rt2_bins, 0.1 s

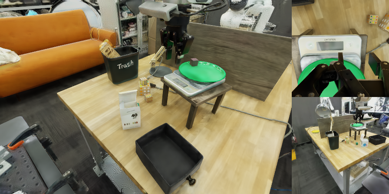R 640 -151 239, 2 0 -100, 32 95 0, 48. Camera 206 -402 448, 59 52 -61, 66 -75 0

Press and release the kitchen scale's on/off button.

0 128 128 128 128 128 128 0
